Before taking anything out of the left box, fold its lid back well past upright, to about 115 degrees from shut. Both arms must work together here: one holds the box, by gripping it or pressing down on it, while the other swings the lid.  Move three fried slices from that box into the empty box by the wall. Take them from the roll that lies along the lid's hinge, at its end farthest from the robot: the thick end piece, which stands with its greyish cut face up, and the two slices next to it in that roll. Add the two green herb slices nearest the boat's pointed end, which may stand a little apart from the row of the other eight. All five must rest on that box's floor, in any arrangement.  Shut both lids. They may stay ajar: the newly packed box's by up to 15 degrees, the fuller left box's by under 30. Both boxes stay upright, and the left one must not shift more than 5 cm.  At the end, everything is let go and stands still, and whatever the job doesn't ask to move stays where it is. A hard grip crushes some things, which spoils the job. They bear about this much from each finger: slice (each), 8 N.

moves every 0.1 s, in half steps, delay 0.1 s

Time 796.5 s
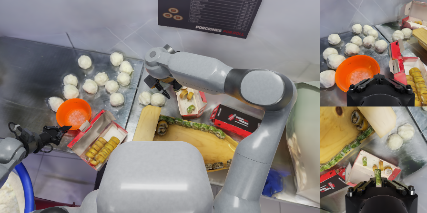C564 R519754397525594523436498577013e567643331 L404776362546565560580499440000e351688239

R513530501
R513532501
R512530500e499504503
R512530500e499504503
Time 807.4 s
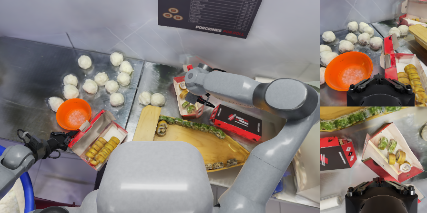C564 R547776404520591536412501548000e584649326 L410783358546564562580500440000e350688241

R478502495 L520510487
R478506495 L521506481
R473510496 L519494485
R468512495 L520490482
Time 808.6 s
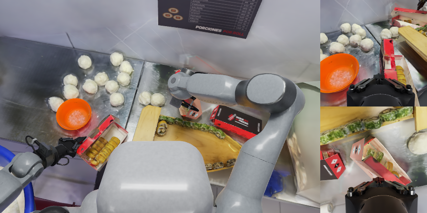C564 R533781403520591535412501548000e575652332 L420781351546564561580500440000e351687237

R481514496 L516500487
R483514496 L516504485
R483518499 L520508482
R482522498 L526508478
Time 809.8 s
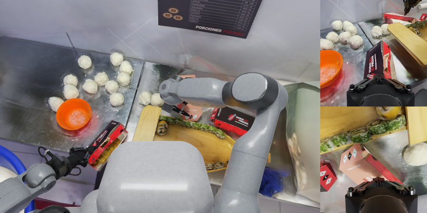C564 R526790402520591535412501548000e568659338 L431786342546564561580500440000e350686241

R493516497 L517520489
R494514499 L516522487
R493516500 L508518490
R491520501 L505516492
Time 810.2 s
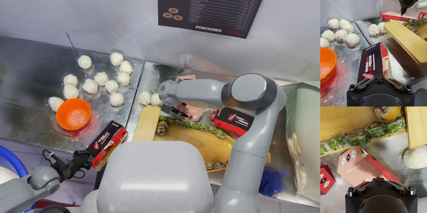C564 R525793401520591535412501548000e568661338 L434789340546564561580500440000e350686245

R493516497 L504516495
R495508496 L504518495
R496492498 L499500496
R496480498e511496495 L498482497
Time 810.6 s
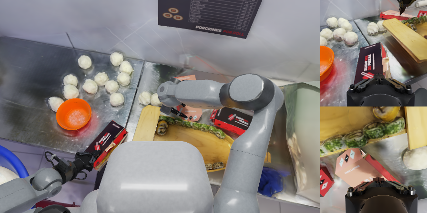C564 R524794402520591535412501548000e568662339 L435792339546564561580500439000e349686248

R496472498e514492493 L500468500
R496468501 L502466503
R497474499 L501474502
R496476501500502500540 L497476502500502500540e508508461
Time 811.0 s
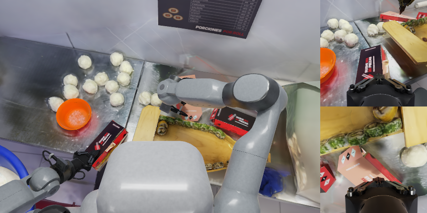C564 R524789401520591535412501548000e570661338 L435787339546565561580500440000e350686241

R493474497500502500540 L493472500500502500540e510508453
R490470499500500500540 L489468502502498499540
R490468499500500500540 L491470501502500499540
R490468499500500500540 L490470499502500499540
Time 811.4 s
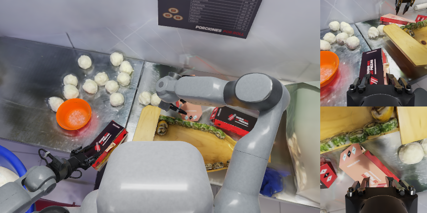C564 R523784401521591535412501548047e570658337 L433782339547565560579499439047e352687233

R492480498501500502536 L491480501500500500536
R490480499501500502520 L491482501500500500520
R489476498498500501508 L487478499500500500509
R487470499 L484474498
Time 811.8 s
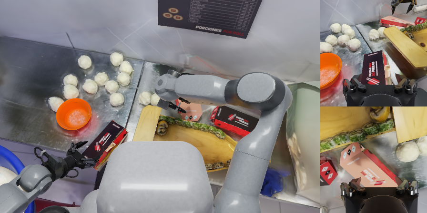C564 R522780401520591535412501548088e570655336 L431778339547565560579499439088e354687228

R488470500 L486472500
R487470499 L484474498
R486470500 L484474498
R490480499 L490484499
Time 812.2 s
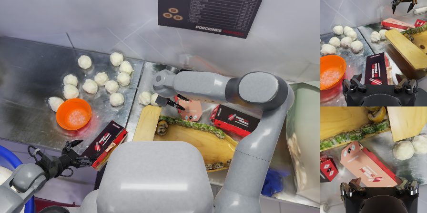C564 R520774401520592535412501548088e570652335 L428773338547565560579499439089e357687222

R494492499 L498494501
Re504508502
Re504508502
hold
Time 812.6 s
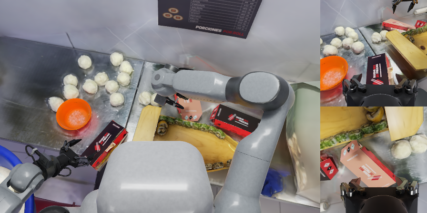C564 R519772401520591535412501548088e570652334 L427771338547564560579499439089e357687220

hold
hold
hold
hold
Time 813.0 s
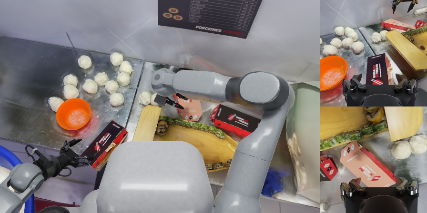C564 R519772401520592535412501548088e570652334 L427771338547564560579499439089e357687220

hold
hold
hold
hold
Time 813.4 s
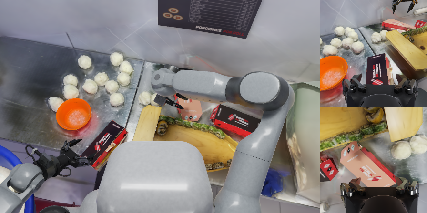C564 R519772401520592535412501548088e570652334 L427771338547564560579499439089e357687220

hold
hold
hold
hold
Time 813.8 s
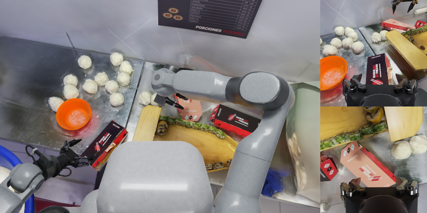C564 R519772401520592535412501548088e570652334 L427771338547565560579499439089e357687220

done
